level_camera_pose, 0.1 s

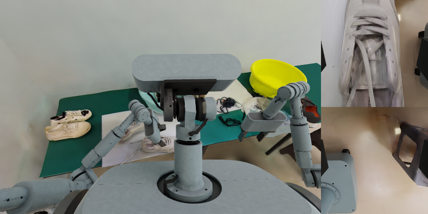R 456 696 400, 1 100 -3, 100 -1 2, 88. L 17 772 446, 38 92 6, 12 1 -99, 88. Camera 885, 1 76 65, 100 -1 0
R614674350501600497600499502088 L504693362538592506512501401088

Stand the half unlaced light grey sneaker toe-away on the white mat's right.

L504697361539592506512501401088
